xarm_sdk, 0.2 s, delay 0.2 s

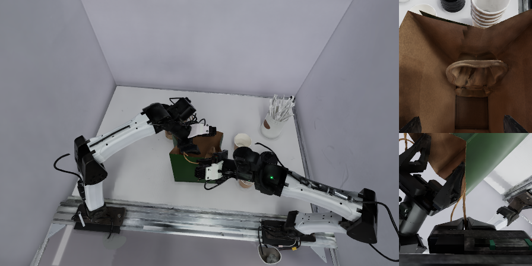R 152 -8 313, 30 88 -36, -74 -3 -67, 3. L 258 5 254, 5 -56 -83, -100 -4 -3, 77. Camera -163 -13 986, 54 2 -84, 8 -100 3
right.set_servo_cartesian([151.6, -7.7, 313.4, -118.2, 40.2, -37.8])
right.set_gripper_position(26)
left.set_servo_cartesian([257.8, 5.5, 253.7, -178.2, -34.1, -88.6])
left.set_gripper_position(706)

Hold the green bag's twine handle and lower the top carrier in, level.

right.set_servo_cartesian([151.8, -7.8, 313.4, -118.2, 40.2, -37.8])
right.set_gripper_position(0)
left.set_servo_cartesian([260.6, 8.0, 231.9, -178.1, -30.2, -88.7])
left.set_gripper_position(694)
